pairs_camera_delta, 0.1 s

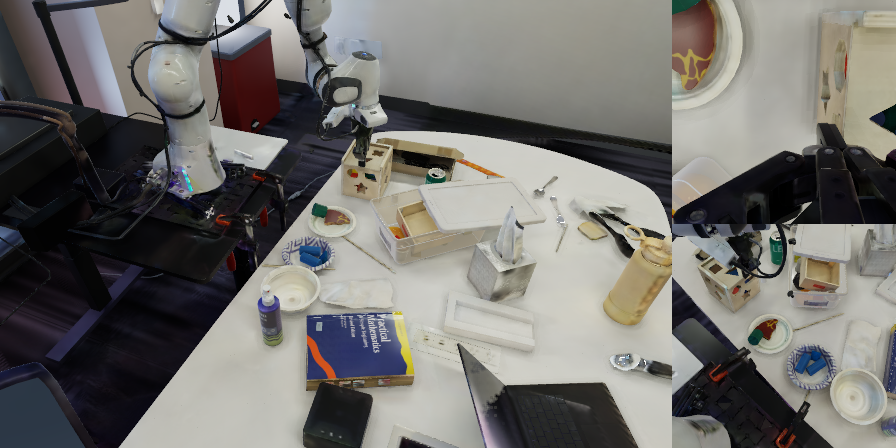R 81 -192 1487, 1 75 66, 32 -62 71, 0. Camera 984, 0 -76 -65

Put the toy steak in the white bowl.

position x=-33 y=+22 z=-28 rotation rx=+0.9 ry=+0.8 rz=+0.8 grip=+40
